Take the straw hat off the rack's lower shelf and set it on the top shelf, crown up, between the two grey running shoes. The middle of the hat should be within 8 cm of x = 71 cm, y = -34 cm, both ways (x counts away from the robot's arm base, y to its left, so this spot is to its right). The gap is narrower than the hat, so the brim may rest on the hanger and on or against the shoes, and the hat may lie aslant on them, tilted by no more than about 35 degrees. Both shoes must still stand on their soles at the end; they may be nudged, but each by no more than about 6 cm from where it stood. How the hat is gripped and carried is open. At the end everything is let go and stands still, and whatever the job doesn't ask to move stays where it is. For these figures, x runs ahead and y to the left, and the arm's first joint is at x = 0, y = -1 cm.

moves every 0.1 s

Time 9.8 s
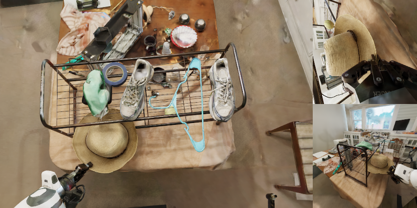C574 R425772252550567554457574448010e441630172

R499485463505509498491
R498483458504510497491
R497472450505511497491
R497462444505511497491
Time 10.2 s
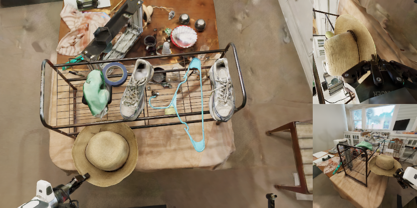C574 R423770239556568548451573453010e441629163

R500448449505510496491
R504436457505507496491
R511424474505504496491
R516418485505502496491
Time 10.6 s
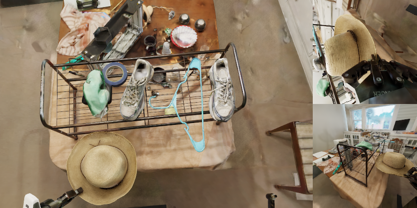C574 R422755226560567543448574458010e446628140

R522415495504500496491
R526416500503499497491
R535423506502499496491
R542430510502498495491
